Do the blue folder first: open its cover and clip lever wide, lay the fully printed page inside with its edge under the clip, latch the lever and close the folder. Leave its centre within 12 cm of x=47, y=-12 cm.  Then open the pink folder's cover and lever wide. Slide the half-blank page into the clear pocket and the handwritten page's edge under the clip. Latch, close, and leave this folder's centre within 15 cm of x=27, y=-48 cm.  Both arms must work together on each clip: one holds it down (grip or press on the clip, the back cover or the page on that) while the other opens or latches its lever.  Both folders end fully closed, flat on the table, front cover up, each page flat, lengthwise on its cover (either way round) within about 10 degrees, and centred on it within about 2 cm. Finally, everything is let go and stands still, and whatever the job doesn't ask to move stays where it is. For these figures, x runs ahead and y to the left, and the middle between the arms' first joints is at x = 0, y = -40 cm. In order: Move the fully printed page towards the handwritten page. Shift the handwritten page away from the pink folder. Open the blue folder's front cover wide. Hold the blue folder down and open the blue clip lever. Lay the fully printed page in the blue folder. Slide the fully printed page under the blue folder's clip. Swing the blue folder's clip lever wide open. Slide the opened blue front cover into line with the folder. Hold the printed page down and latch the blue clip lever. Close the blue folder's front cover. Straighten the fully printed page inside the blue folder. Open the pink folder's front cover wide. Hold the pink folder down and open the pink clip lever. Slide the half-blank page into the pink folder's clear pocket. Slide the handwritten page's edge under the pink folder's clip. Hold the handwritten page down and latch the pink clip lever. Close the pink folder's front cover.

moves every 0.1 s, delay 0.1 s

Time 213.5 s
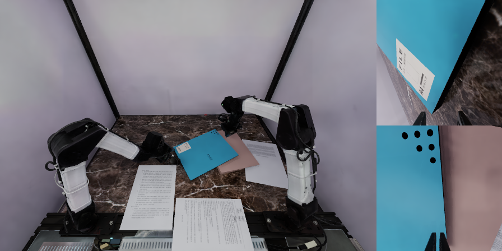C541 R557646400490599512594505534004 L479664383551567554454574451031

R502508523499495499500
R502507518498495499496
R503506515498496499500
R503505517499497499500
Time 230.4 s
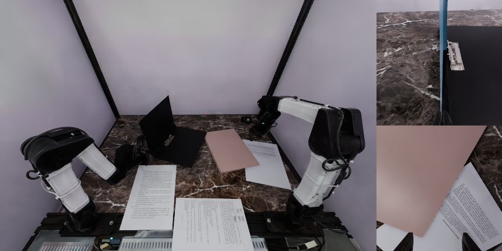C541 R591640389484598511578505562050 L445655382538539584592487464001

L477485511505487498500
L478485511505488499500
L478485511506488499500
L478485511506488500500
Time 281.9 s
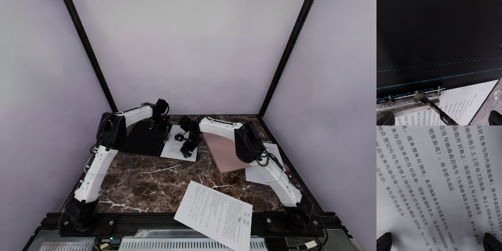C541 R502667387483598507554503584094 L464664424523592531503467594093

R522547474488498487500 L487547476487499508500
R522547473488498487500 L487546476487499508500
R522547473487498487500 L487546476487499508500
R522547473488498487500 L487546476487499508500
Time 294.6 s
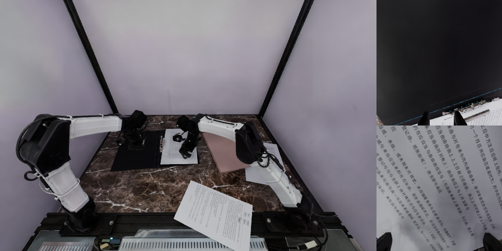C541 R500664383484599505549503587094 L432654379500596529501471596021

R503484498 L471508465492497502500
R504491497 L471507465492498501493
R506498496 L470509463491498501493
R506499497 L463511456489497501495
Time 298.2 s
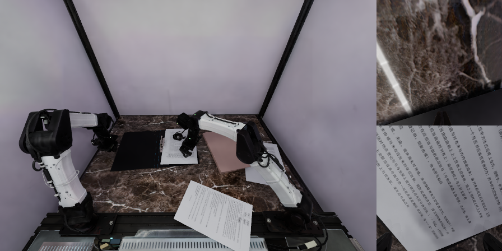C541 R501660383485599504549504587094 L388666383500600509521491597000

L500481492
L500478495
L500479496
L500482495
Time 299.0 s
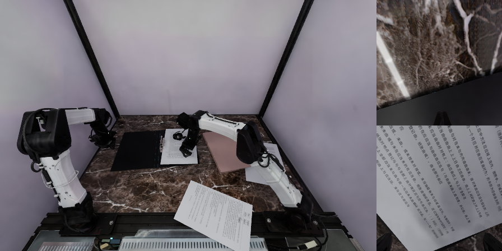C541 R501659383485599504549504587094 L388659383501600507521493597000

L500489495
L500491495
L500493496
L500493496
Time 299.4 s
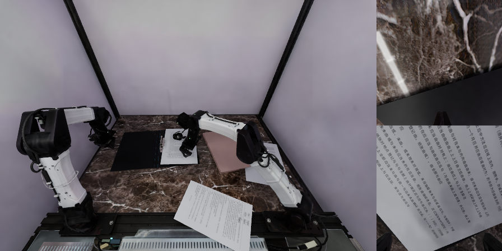C541 R501659383485599504549504587094 L388657383501600506521494597000

L500494497
L500494497
L500494497
L500496498
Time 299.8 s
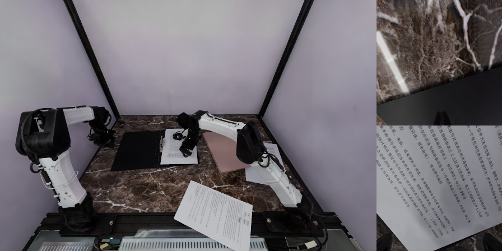C541 R501659383485599504549504587094 L388656382501600506522494597000

L499499498
L499502499
L499502499
L500502500
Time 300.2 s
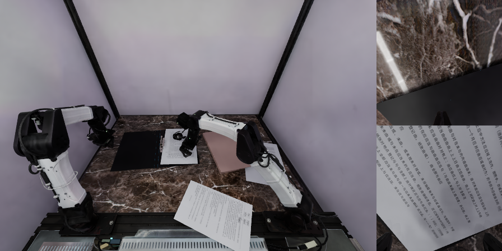C541 R501659383485599504549504587094 L388655382501600507522493597000

L500502500
L500502500
L500502500
L500502500
L500502500
L500502500
L500502500
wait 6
L507503486504495499515
L513504473508491499515
L518505463510489499514
L520496465515486500516
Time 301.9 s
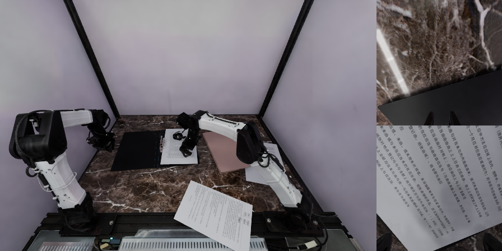C541 R501659383485599504549504587094 L389658375501600506519494598014

L522494474519485500516
L522498476518486500510
L521503473517484499516
L520505473517483499515
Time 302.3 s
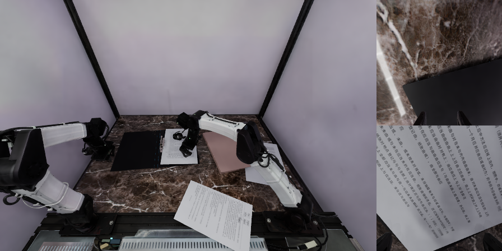C541 R501659383485599504549504587094 L395657363501598519507481598033

L516506476515484500510
L509516488511487501500
L503527500508490501500
L499530507504493501500
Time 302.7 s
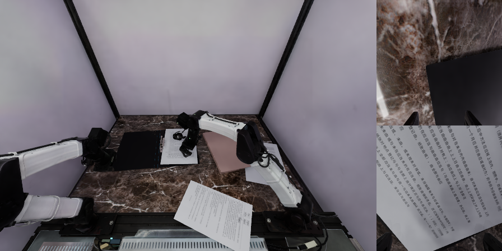C541 R501659383485599504549504587094 L401660355499595531497469595045

L498525509504496502500
L499512516505497502500
L498505519506498502500
L496504519504500502500
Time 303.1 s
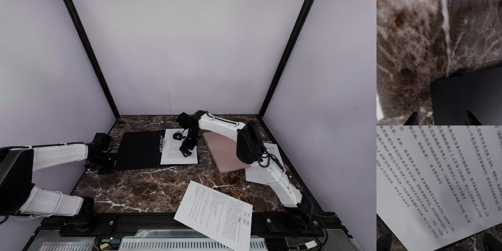C541 R501659383485599505549503587094 L401667356498595530493470595045

L494501521504502502500
L490497530505506502500
L486494539506509501500
L484494544505513501500
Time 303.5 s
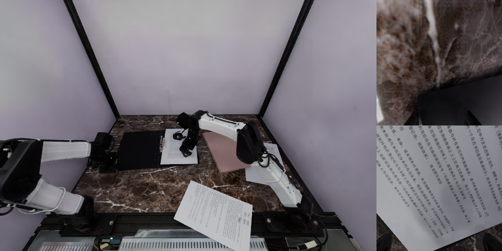C541 R501659383485599505549503587094 L399669359498596529495471595045

L486494546505515500500
L488495547505517500500
L490494547505518500500
L491495547505518500500
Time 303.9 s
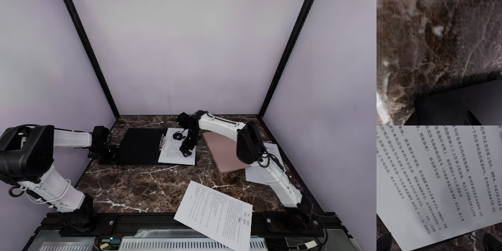C541 R501659383485599505549503587094 L394669371502595530505470595045

L492496546505518500500
L494496539504516500500
L496496532503514500500
L498491519502511500500
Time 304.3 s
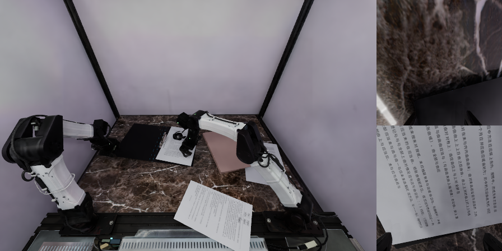C541 R501659383485599505549503587094 L390669385506595532518468593045

L498485511501509500500
L499469505501506500500
L500456504501504500500
L501461503502503500500
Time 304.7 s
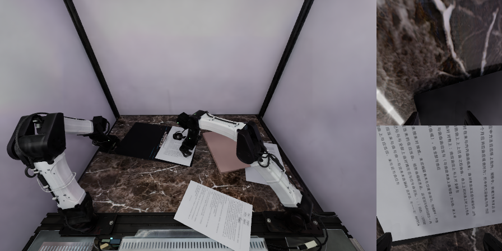C541 R501659383485599505549503587094 L389666388509595530525469592045

L502470501503502500500
L502483498
L501491498
L501492500
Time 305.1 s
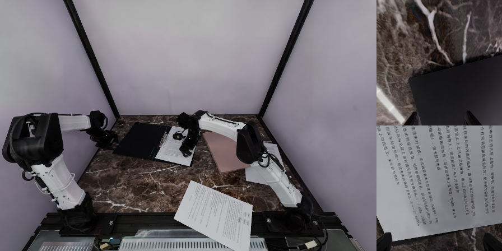C541 R501659383485599505549503587094 L389659389509595531526468591045

L501491502
L500491502
L500492503
L500494503
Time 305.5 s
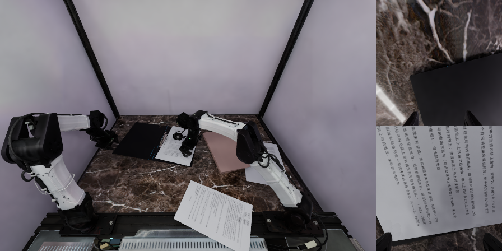C541 R501659383485599505549503587094 L390658388510595531526467591045

L500498502
hold
hold
R496501498501495501500 L513497507500499499508
R493501497501490502500 L527493512500499498508
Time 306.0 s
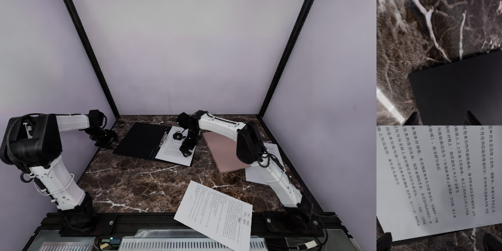C541 R501659383485599505549503587094 L390657389510594532527466590046

R491501496501486503500 L538491516499498497505
R490502494500483503500 L546494517498497496508
R489503492499482504500 L546500515496496496508
R487504490499481504500 L543505512494494496505
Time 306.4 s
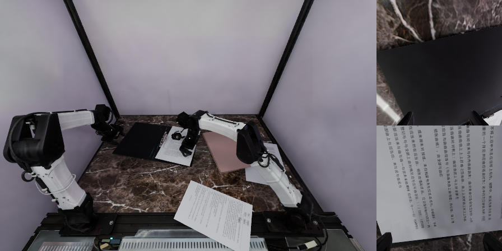C541 R499659384483598506541502591094 L400651395513592536527462588057

R487506489498481505500 L542509512494494496508
R487508489498480505500 L543509513494493497508
R487510488498480505500 L541509513495493498505
R490518488497485503500 L542510514495493498508
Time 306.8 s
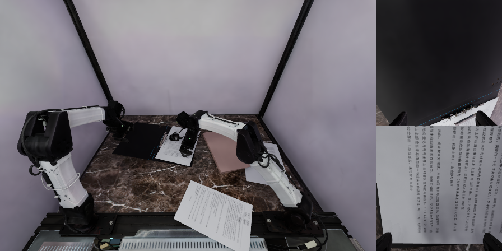C541 R496658384477597504526502597094 L414650400517592535524462589066

R493526489497490501500 L542510514495493498508
R495532488496494500500 L541511514495493498505
R497532488496495499500 L541511514495493498508
R497529488496496500500 L542513513495493498508
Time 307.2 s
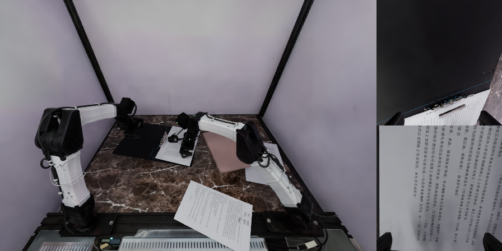C541 R495661383475597503519502598094 L427649406520592534521462590075

R497525489496496500500 L541513513495493498506
R497524488496497499500 L542515513495493498508
R497521489496497499500 L542516513494494498508
R498522488496497499500 L541517513494494499505
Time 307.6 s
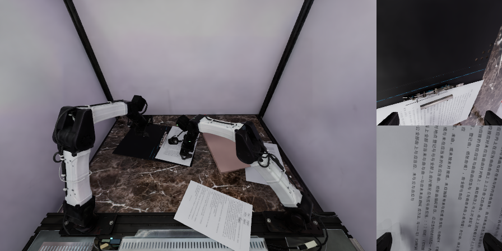C541 R494664384474597503518501598094 L440649412523591534516462591086

R501526486494497497500 L542519512494494499508
R504530484493497496500 L541520510494494499508
R506530483493497495500 L538521508494494499505
R506531482492497495500 L528520504495495500500
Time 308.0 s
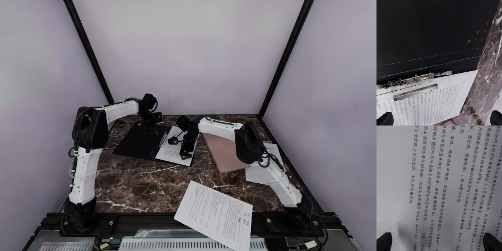C541 R494664384474596504518501598094 L454650418526591534513462592095

R509535481491497493500 L516518500495495501500
R511538480491497492500 L506517496495496502500
R514542478490497490500 L503514496496497503500
R516544477489497490500 L503515496497497503500
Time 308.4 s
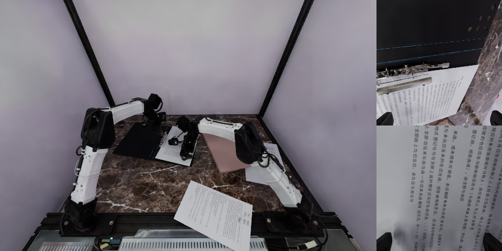C541 R495666383475597503518502598094 L458651419527591533510464593096

R517545476489498489500 L502516496497498503500
R515541478490498490500 L502516497497498503500
R516542477490498490500 L503515496497499502500
R518544476489498489500 L502512497498499502500
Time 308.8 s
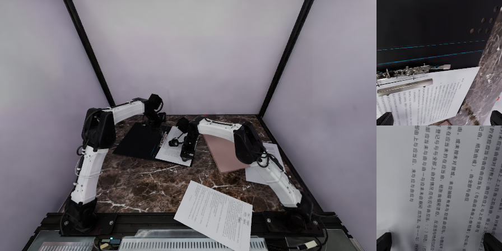C541 R495667383476597502518503598094 L459653419525591532509465593096

R520546475489498488500 L501505498
R521548474488498487500
R521549474488498487500
R522549474488498487500
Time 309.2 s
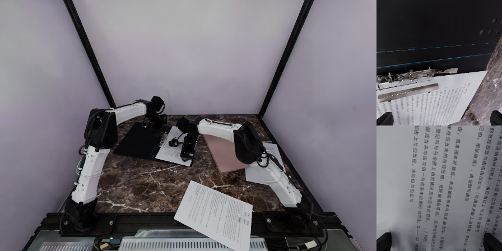C541 R495667383476597502518503598094 L459656418524592531509467594096

R521549474488498487500
R521549474488498487500
R521549474488498487500
R521549474488498487500
R520548475489498487500
R520548476489498488500
R520548476489498488500
R520548476489498488500 L500497501
R520548476489498488500 L500497501
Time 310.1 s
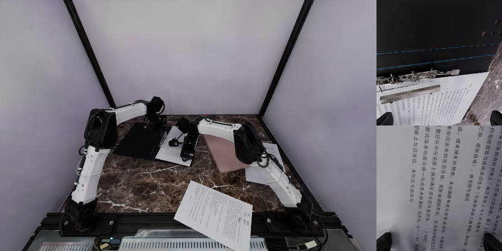C541 R495667383476597502518503598094 L459656418523593530509467594096

R520548475489498488500 L501496501
R520548475489498488500 L501496501
R520548475489498488500 L500497501
R520548475489498488500 L500497501
R520548475489498487500 L500497501
R521548475489498487500 L500497501
R520548475489498488500 L500497501
R520548476489498488500 L500497501
R520548476489498488500 L500497501
R520548475489498488500 L500497501
R520548475489498488500 L501497501
R520548475489498488500 L501497500
R520548475489498487500 L501497500
R521548475489498487500 L500497501
R520548475489498488500 L500498501
R520547476489498488500
R520548476489498488500
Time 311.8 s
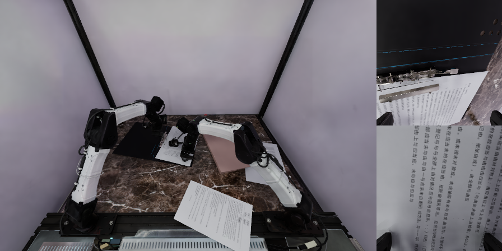C541 R495667383476597502518503598094 L459656418524592530509467594096

R520548475487498488500 L501507501
R520548475486497488500 L500514502
R520548475484497488500 L500518502
R520547475483497489500 L499522500
R520547475483497489500 L498523496498501501500
R520547475484497490500 L498524494497501501500
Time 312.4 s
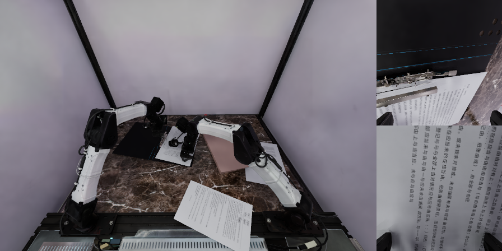C541 R495667383478597500517504598094 L459657419524592532509465593096

R518547473484497490500 L497524493496501502500
R518547473484497491500 L497522492496501502500
R518547473484498491500 L497521493497501502500
R518547474484498491500 L496523492496501503500
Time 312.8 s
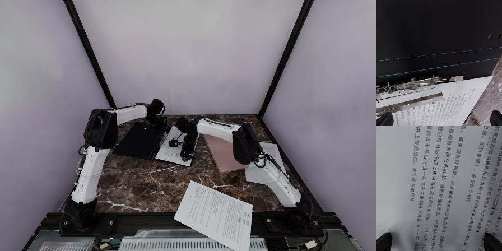C541 R495667383479598500516504599094 L459660418524592531509466594096

R517547473484498491500 L495522491496501503500
R517547473484498491500 L495523490495501503500
R517547473484499491500 L495523490495501503500
R517547474485499491500 L495523490495501503500
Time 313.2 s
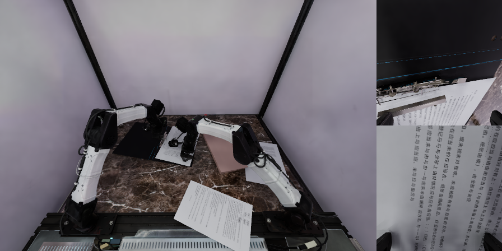C541 R495667383479598499515504599094 L459661417524592531509466594096

R518547473485497491500 L495523491495501503500
R518547474485496491500 L495523491495501503500
R518547474485495491500 L495523491495501503500
R518547474485494491500 L496523490495501503500
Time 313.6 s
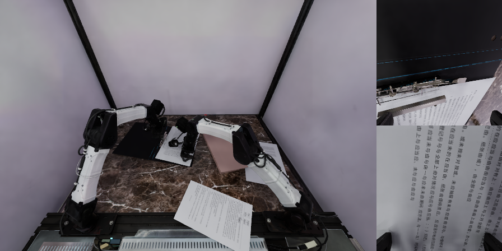C541 R496667383479598499515504599094 L459661417524592531509466594096

R518547474485493491500 L496522491495501503500
R518547474485493491500 L496521491495501503500
R518547474485493491500 L495521492495501503500
R518547474485493491500 L495521492495501503500
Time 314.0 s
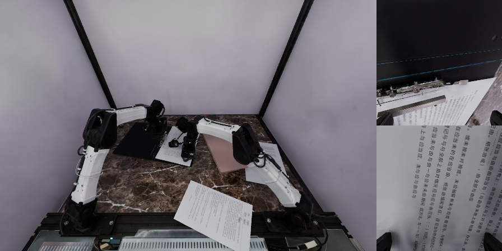C541 R496667382479598499511504599094 L459661417524592532509466593096

R517547475485494491500 L495521492495501503500
R517547475485495491500 L496521492495501503500
R516547475485496491500 L496520492495501503500
R516547475485497491500 L496520492495501503500
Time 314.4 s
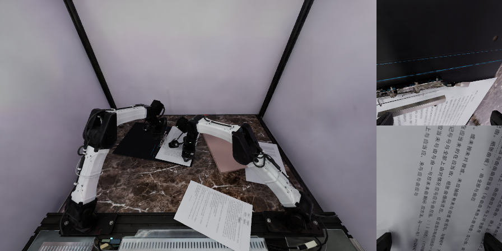C541 R496667382480598498507504600094 L459661417524592531509466593096

R516546475485498492500 L496520492495501503500
R516547475485498492500 L496520492495501503500
R516547475485498492500 L496520492495501503500
R516547475485498492500 L496520492495501503500
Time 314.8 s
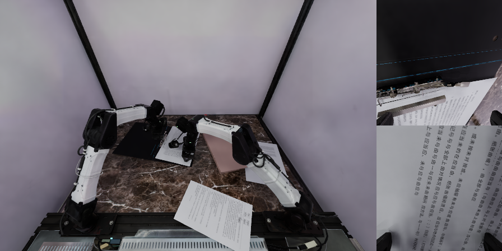C541 R496667382481598498507504600094 L459661417524592531509466593096

R519547477486499490500 L493526488493501504500
R521547479488499489500 L491532485491501506500
R523547480489500487500 L489537481490501507500
R525547481489500486500 L488541479489501507500
R526547482490500486500 L487543478489500508500
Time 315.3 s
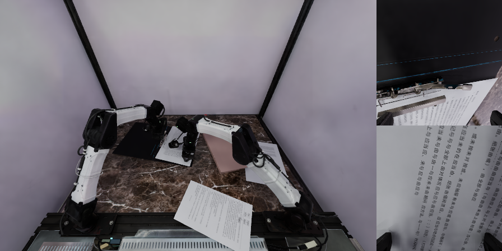C541 R496667382481598497506504600094 L459661417524592531509466594096

R526547482490500486500 L486544477488500508500
R526547482489500486500 L486544476488500508500
R525547481489500486500 L484545476488500509500
R526547481489500486500 L484546474488500509500
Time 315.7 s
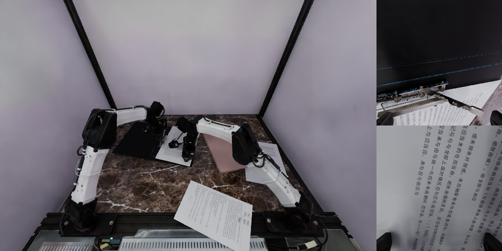C541 R496667382481598498506504600094 L459663416524592531509466594096

R525547481489500486500 L484548474487500509500
R525547481489500486500 L483548474487500510500
R525547481489500487500 L483548475487500510500
R525547481489500487500 L483547475487500510500
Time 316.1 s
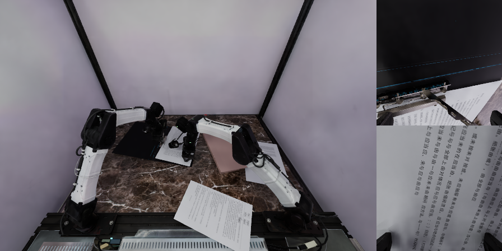C541 R496667382481598498506504600094 L459663416525592532509465593096

R525547481489500487500 L483547476487500510500
R525547481489500486500 L483546476487500510500
R525547481489500487500 L483546476486500510500
R525547481489500487500 L483546476487500510500
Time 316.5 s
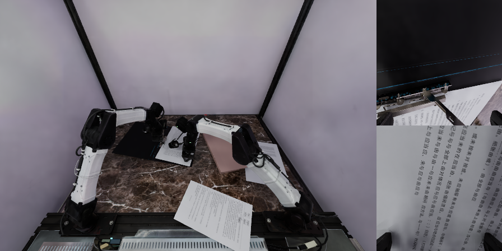C541 R496667382481598498506504600094 L458664416525591532509465593096

R525547481489500487500 L483546476487500510500
R524547480489500487500 L484546476487500510500
R524547480489500486500 L483546476487500510500
R524547480489500487500 L483546476486500510500
R525547481489500487500 L483546476487500510500
R525547481489500487500 L483546476487500510500
R525547481489500487500 L483546476487500510500
R525547480489500487500 L483546476486500510500
R525547480489500487500 L483546476486500510500
R524547480489500487500 L484546476486500510500
R525547480491500486500 L483545472489498510489
R525547481493501486500 L481544467491497509489
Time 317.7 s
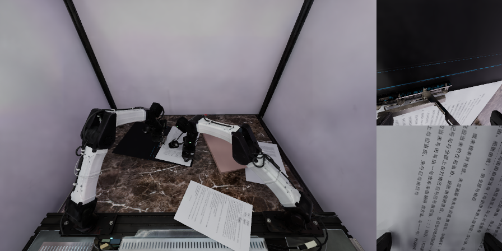C541 R496668382481598498506504600094 L458664415525591532509465593094

R525547481493501486500 L479542465493495509483
R526547483492501486500 L479540466495493509491
R526548483492501485500 L481539467497493509492
R526547483492501485500 L483537467500493508500
